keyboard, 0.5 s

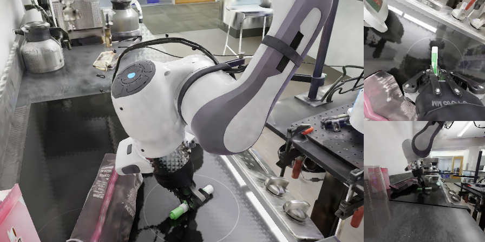R 15 500 474, 24 94 23, 70 -1 -71, 17. Camera 515, 0 53 85, 100 0 0

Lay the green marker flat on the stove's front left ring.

> r1 x17
